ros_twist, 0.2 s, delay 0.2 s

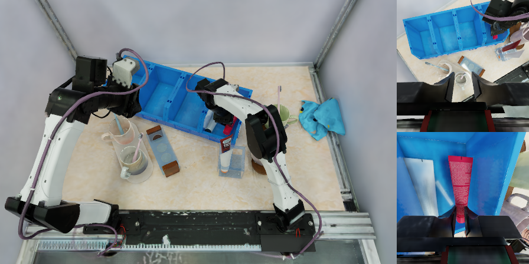R 391 -130 53, 26 -43 -86, -38 -87 32, 20. L 302 194 321, 62 -38 -69, -52 -86 1, 45. Camera -159 -26 964, 49 2 -87, 0 -100 -3

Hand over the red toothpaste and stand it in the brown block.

right_twist: {linear: {x: -0.011, y: 0.002, z: 0.084}, angular: {x: 0.19, y: -0.31, z: 0.07}}
right_gripper: {position: 0.000}
left_twist: {linear: {x: 0.000, y: 0.000, z: 0.000}, angular: {x: 0.00, y: 0.00, z: 0.00}}
left_gripper: {position: 0.046}
